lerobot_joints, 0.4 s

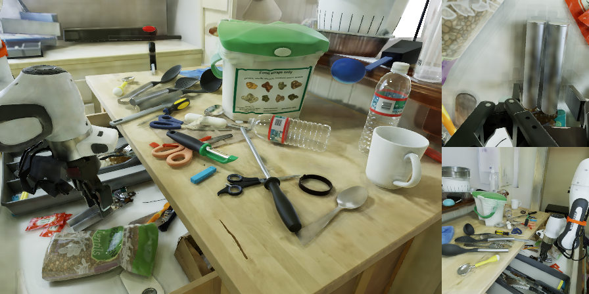R joints -7 24 1 -155 5 186 -16, 413 -52 -169, 13 -2 -99, -8 100 -3, 56. Camera 185 -632 313, 66 58 -47, 68 -74 5
{"j1.pos": -6.6, "j2.pos": 23.7, "j3.pos": 0.6, "j4.pos": -155.0, "j5.pos": 4.5, "j6.pos": 186.2, "j7.pos": -15.7, "grip.pos": 63}

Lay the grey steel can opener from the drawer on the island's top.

{"j1.pos": -6.9, "j2.pos": 26.2, "j3.pos": 1.0, "j4.pos": -153.3, "j5.pos": 4.5, "j6.pos": 187.7, "j7.pos": -15.5, "grip.pos": 64}
